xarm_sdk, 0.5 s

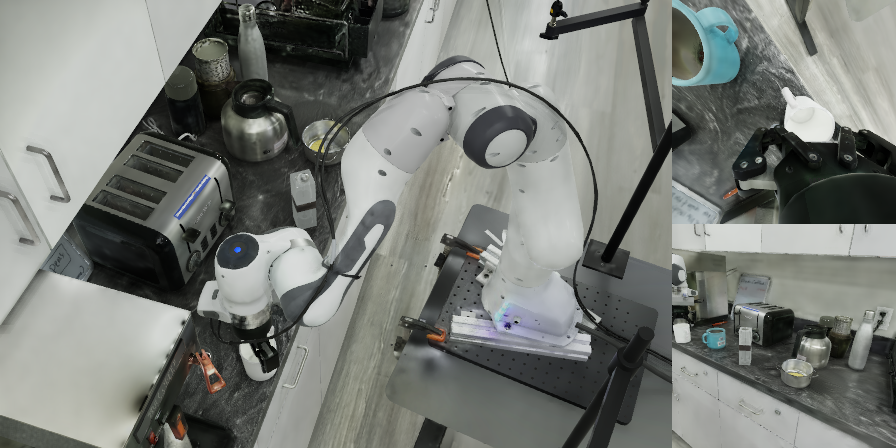R 415 416 57, 0 -1 -100, -87 49 0, 73. Camera -20 952 1315, 27 -56 -78, -90 -44 0
arm.set_servo_cartesian([414.6, 415.5, 56.9, 180.0, -0.5, -119.4])
arm.set_gripper_position(698)

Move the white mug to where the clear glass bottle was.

arm.set_servo_cartesian([424.0, 424.8, 58.1, 180.2, 0.3, -119.9])
arm.set_gripper_position(305)
